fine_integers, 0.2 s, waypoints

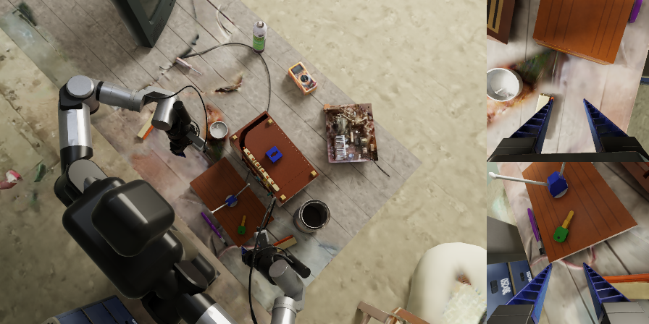R 223 -271 43, 1 59 -81, 83 -45 -32, 63. L 318 158 55, -6 -31 -95, -98 -16 12, 63. Camera 210 -256 1451, 15 16 -97, 70 -71 -1
22270,-27133,4315,-22580,-12029,-4095,6301,31834,15847,5452,21826,-18272,2257,6251

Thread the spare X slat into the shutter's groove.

22261,-27152,4316,-22588,-12032,-4094,6178,35533,20881,6117,21360,-21372,1050,5587
